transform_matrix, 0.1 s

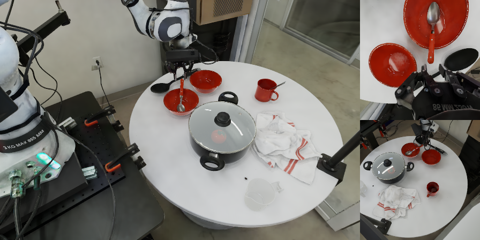R 589 210 83, -3 -4 -100, -85 53 0, 40. Camera 141 -474 690, 36 56 -75, 82 -56 -3
matrix: -0.524 -0.851 -0.029 0.589 -0.850 0.525 -0.042 0.210 0.051 0.003 -0.999 0.083; gripper: 0.040

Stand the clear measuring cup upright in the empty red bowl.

matrix: -0.524 -0.851 -0.035 0.588 -0.850 0.525 -0.044 0.211 0.056 0.006 -0.998 0.096; gripper: 0.039
